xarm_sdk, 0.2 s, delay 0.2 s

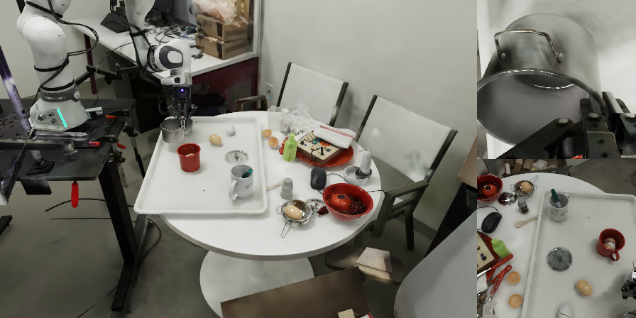R 436 43 103, 0 -45 -89, 98 18 -9, 7. Camera 644 -1200 828, 2 81 -59, 100 -2 0
arm.set_servo_cartesian([436.2, 43.1, 102.9, -174.4, 26.3, 102.8])
arm.set_gripper_position(68)

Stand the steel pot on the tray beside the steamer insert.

arm.set_servo_cartesian([453.5, 48.3, 77.4, -175.3, 28.1, 101.7])
arm.set_gripper_position(0)
